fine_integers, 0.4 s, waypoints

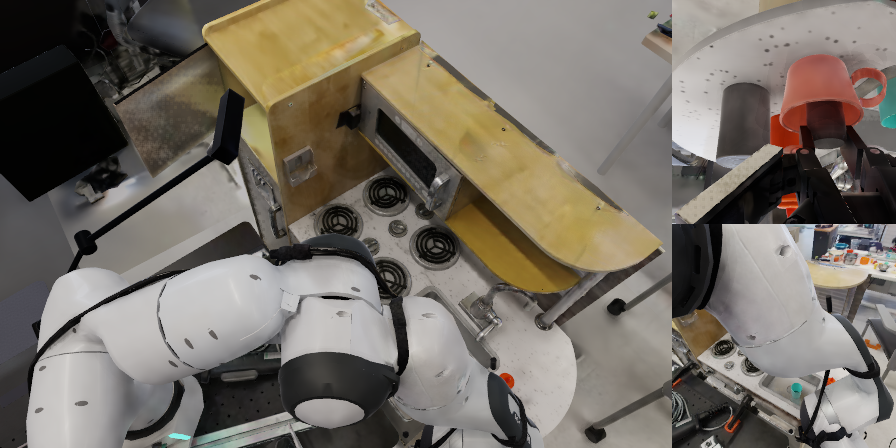R 528 -317 56, 61 30 -73, -44 90 1, 27. Camera 181 -303 1152, 27 42 -86, 84 -54 0
52827,-31686,5647,-5350,23466,2178,2673

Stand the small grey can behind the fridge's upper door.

52818,-31557,9591,-5396,23456,2230,0
